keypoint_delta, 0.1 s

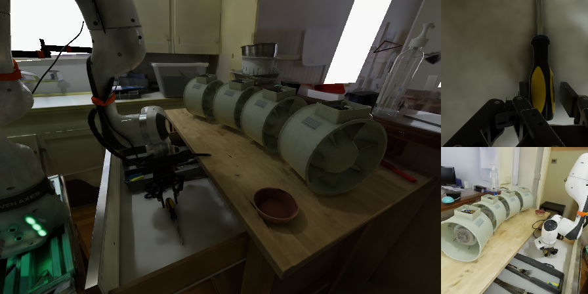R -170 485 493, 20 90 -39, -90 0 -45, 42. Camera 321, 1 45 89, 100 -3 0

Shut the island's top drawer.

R499495502495500497504500501
